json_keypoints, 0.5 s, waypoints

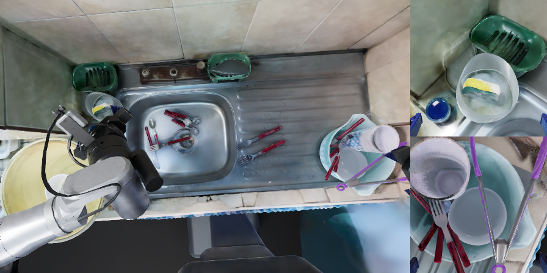R 230 -415 353, 14 -31 -94, -91 -42 0, 102. L 427 364 304, 61 50 -62, 63 -78 -1, 102. Camera 331 70 871, 5 0 -100, -7 -100 0
{"right": {"points": [213.0, -378.1, 465.6, 285.3, -389.0, 352.6, 174.5, -440.4, 352.7]}, "left": {"points": [354.4, 304.0, 377.7, 465.5, 316.5, 302.8, 389.0, 411.4, 304.5]}}

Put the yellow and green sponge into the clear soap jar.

{"right": {"points": [212.8, -378.1, 465.5, 285.8, -388.7, 352.5, 173.8, -440.7, 352.5]}, "left": {"points": [354.0, 298.5, 393.4, 466.0, 308.4, 318.9, 389.7, 405.3, 319.0]}}
